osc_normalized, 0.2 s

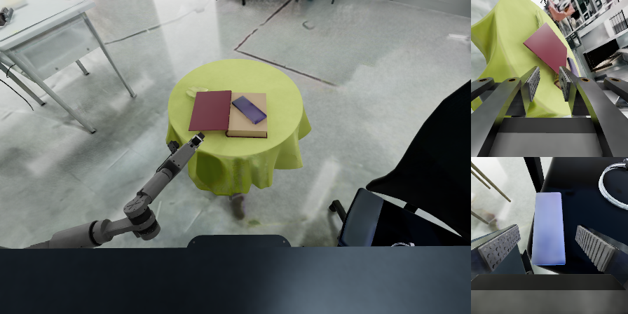R 68 -410 -204, 59 -25 -76, -39 -92 -1, 80. L 481 140 85, 87 -27 -42, 16 -66 74, 30. Base. Camera 63 0 656, 52 1 -85, 0 -100 -2

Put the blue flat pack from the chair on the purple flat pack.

[0.011, -0.004, -0.020, -0.003, 0.001, 0.004, -1.00, 0.000, 0.000, 0.000, 0.000, 0.000, 0.000, 0.20, 0.000, 0.000, 0.000]
